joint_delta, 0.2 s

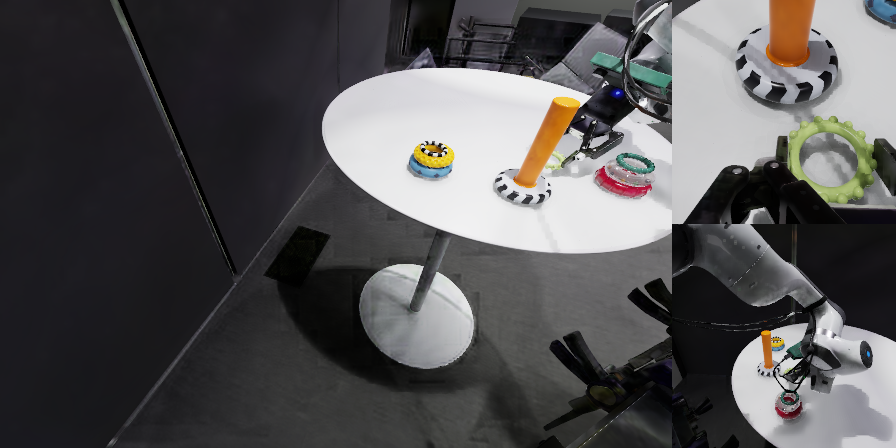R joints -27 45 -2 -94 46 104 35, 573 -128 39, 1 77 -64, 100 1 2, 64. Camera 272 544 403, 63 -30 -72, -43 -90 0

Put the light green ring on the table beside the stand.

R507526500527497502521459
